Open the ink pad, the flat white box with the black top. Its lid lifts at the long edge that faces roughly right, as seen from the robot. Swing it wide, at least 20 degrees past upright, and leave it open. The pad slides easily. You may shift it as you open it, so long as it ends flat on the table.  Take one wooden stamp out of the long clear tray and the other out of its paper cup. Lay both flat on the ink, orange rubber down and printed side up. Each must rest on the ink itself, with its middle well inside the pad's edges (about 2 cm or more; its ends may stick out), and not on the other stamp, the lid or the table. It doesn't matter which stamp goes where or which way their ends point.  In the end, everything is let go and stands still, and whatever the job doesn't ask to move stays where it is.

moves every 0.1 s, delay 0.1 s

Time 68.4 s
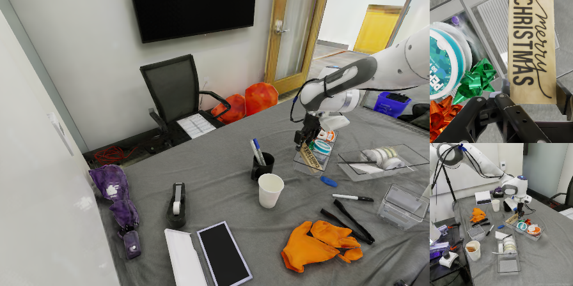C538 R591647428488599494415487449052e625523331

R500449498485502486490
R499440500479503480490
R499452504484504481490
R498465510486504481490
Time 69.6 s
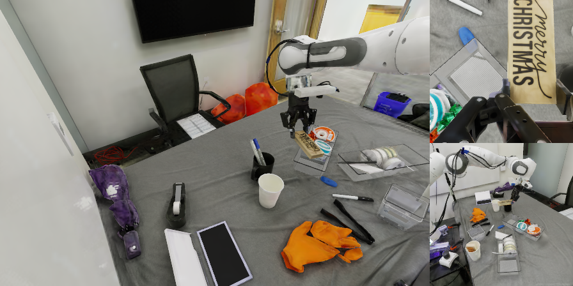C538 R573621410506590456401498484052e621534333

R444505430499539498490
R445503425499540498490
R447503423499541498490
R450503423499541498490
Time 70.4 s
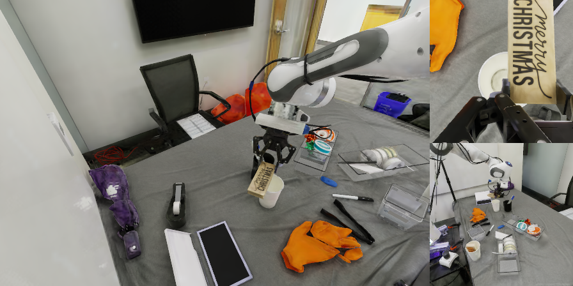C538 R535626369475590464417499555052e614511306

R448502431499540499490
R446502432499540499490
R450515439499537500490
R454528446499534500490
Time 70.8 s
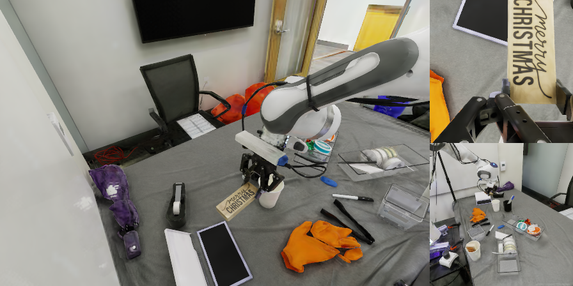C538 R518629347463590475443499582052e611506293

R470544466499524500490
R483556485499516499490
R492557502499510499490
R494554511499507499490
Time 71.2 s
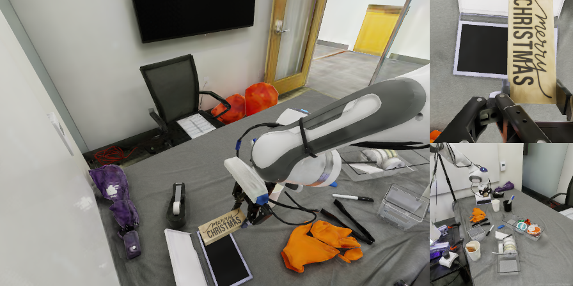C538 R513639335460590482458500591052e607509287

R489540513500504501490
R485528512500502502490
R483515510500501503490
R483507508500501503490
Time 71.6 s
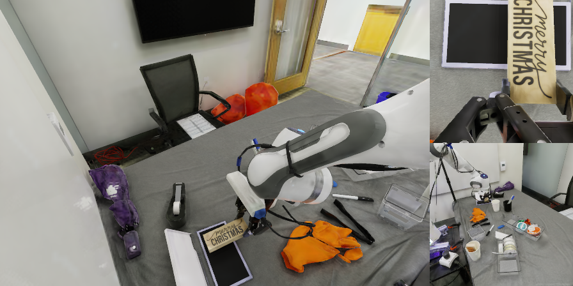C538 R515652336462591483461501592052e603515288

R484503507500501503490
R485501506500501503490
R486502506499501503490
R487503506
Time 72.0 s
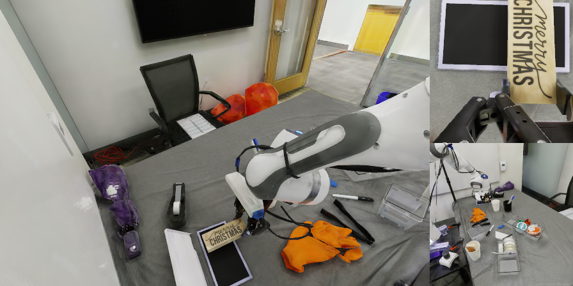C538 R514652337461591483461500592052e602516289

R489503506
R493504505
R496503503
R498502500
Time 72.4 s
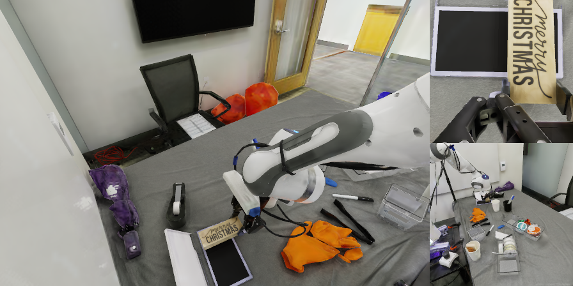C538 R511653338459590483462500592052e601518291

hold
R500499498
R501498499
R502498499
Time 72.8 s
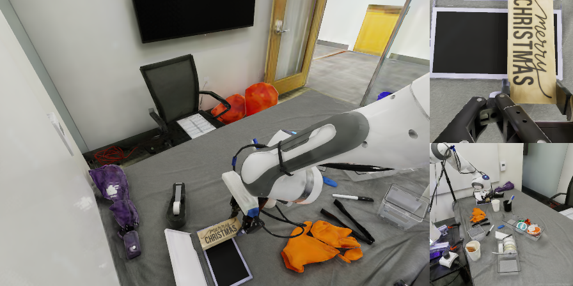C538 R510653338459589483462500592052e601519291

R502498499
R502498499
R502498499
R502498499
R502498499
R502498499
R502498499
R502498499
R502498499
R502499499
R502499499
R502499499
R502500499
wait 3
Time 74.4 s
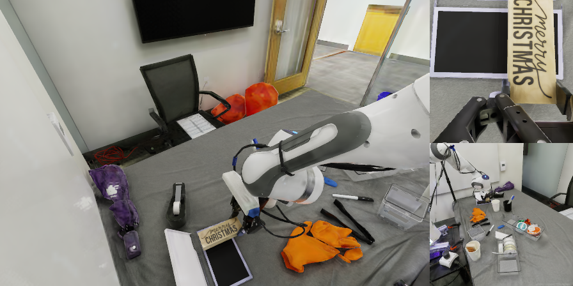C538 R511653338459590483461500592052e601518291

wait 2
R499504501
R499509501
R499514501
R499518502
R498521503
R497522503
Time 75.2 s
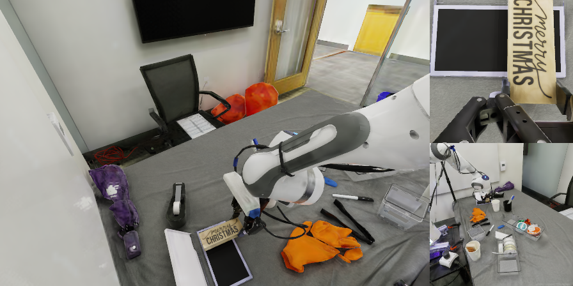C538 R512654338459590482462501593052e601519291

R495518503
R493514503
R492510504
R491508504
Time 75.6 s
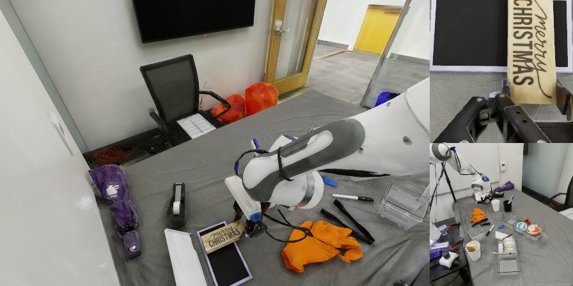C538 R513657338460590483462501593052e600520291

R492507504
R494506504
R497504504
R499503502
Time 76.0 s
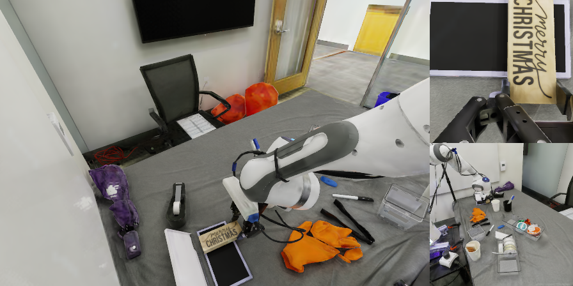C538 R511659338459590483462500592052e599522292

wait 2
R502500499
R502500499
R502500499
R502500499
R502500499
R502500499
R502500499
R502500499
R502500499
R502500499
R502500499
R502500499
R502500499
R502500499
R502500499
R502500499500500499521
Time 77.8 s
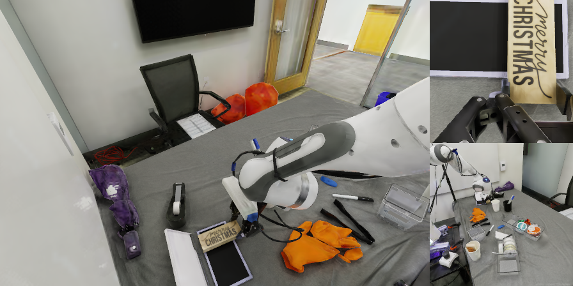C538 R511659339459589483462500592052e599523293

R502500499500500499521
R501499499501500499521
R499498499501500500515
R498497500501500500505
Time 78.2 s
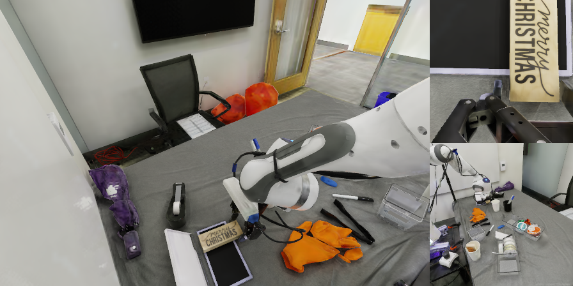C538 R512660338459590483462501592071e599523293

R498497501
R498497502
R499497502
R499497502
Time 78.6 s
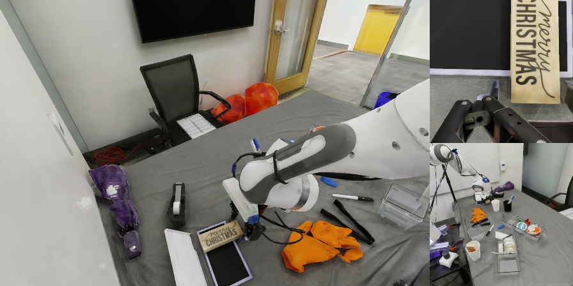C538 R511660338459590483461500592074e599523292

R499497501
R499498500
hold
hold
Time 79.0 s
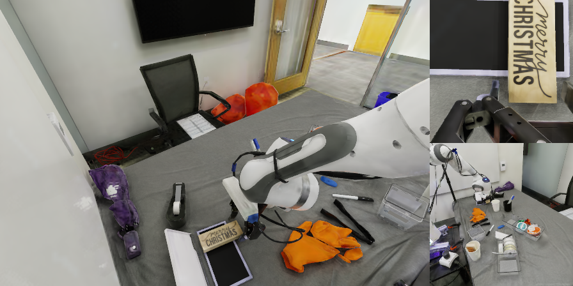C538 R511659339459590483462500592074e599522292

hold
hold
hold
R503491501500500500506
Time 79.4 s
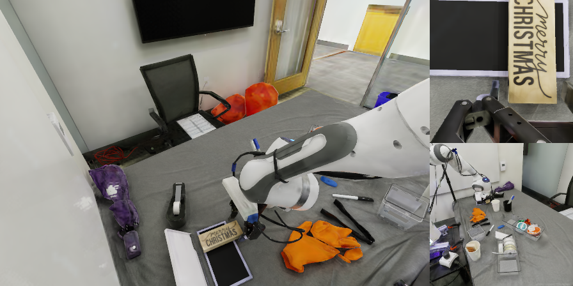C538 R511659339459590483462500592074e599522292

R505481502500500500506
R507457502499500500506
R508438500
R512420496
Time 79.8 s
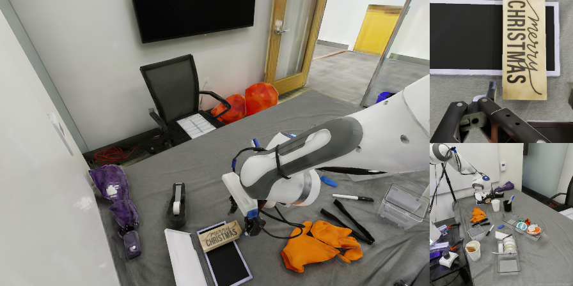C538 R511654341459590485462498592080e601519292

R515409493498499499500
R539419493499499495500
R560432494500500491500
R582458495501500487500
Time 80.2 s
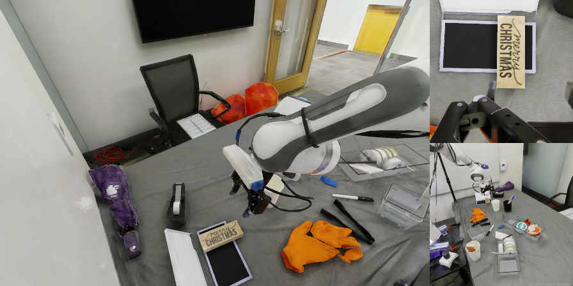C538 R516627344463592487462497592080e613504287

R594476495502501484500
R598488496502501483500
R598491496502501483500
R595491496503500484500
